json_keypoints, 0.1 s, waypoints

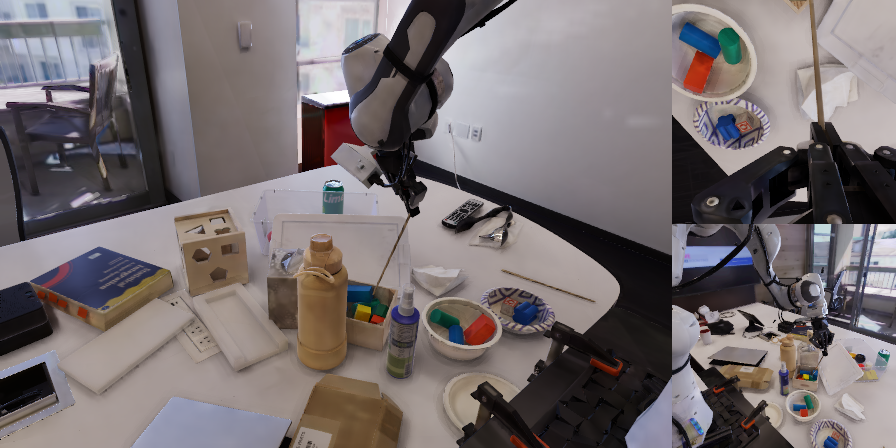R 543 -141 247, -13 -36 -92, 95 -31 -1, 5. Camera 34 517 650, 66 -59 -48, -65 -76 3
{"arm": {"points": [558.2, -97.9, 357.4, 530.8, -137.2, 246.7, 554.5, -145.0, 246.4]}}

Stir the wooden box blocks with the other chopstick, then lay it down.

{"arm": {"points": [561.9, -99.1, 346.4, 538.3, -136.8, 234.5, 557.6, -143.3, 234.5]}}
